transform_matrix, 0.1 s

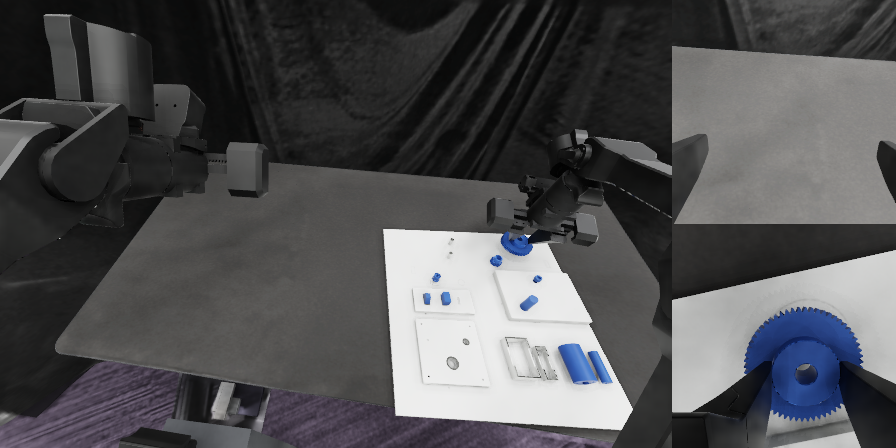R 455 -318 60, 17 -2 -99, -17 -99 -1, 29. L 352 241 290, 79 -2 -62, -1 -100 2, 86. Camera 43 40 553, 64 7 -77, 10 -99 0
right matrix: 0.971 -0.168 0.168 0.455 -0.166 -0.986 -0.023 -0.318 0.170 -0.006 -0.985 0.060; gripper: 0.029
left matrix: 0.619 -0.012 0.785 0.352 0.010 -1.000 -0.024 0.241 0.785 0.022 -0.619 0.290; gripper: 0.086

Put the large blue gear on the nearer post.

right matrix: 0.982 -0.085 0.169 0.449 -0.085 -0.996 -0.010 -0.281 0.170 -0.005 -0.986 0.061; gripper: 0.000
left matrix: 0.618 -0.013 0.786 0.352 0.009 -1.000 -0.023 0.241 0.786 0.022 -0.618 0.290
